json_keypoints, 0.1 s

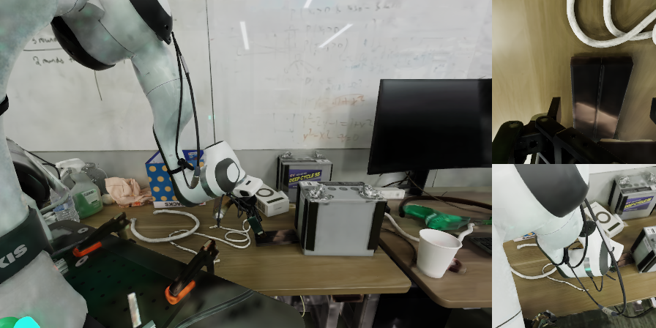R 555 -59 48, 22 -38 -90, 86 51 0, 88. Camera -10 -283 492, 85 43 -31, 44 -90 -1
{"arm": {"points": [528.2, -13.6, 156.4, 508.3, -86.3, 48.4, 601.4, -31.1, 48.4]}}

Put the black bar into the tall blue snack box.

{"arm": {"points": [522.3, -12.6, 141.1, 504.1, -85.9, 33.2, 596.1, -28.1, 33.1]}}
